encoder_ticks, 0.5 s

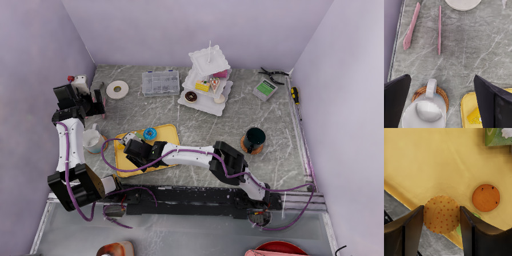R joints 77 125 99 -30 10 16, 143 199 53, 30 48 -82, 84 -54 -1, 47. L joints 24 71 60 -30 11 9, 326 423 193, 76 13 -64, 17 -99 0, 82. Camera -161 -13 972, 46 1 -89, 4 -100 1
2919,3476,3174,1703,2164,2228,47,2324,2855,2729,1707,2171,2155,82

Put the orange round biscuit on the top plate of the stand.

2920,3486,3178,1706,2166,2228,36,2324,2855,2729,1707,2171,2155,82
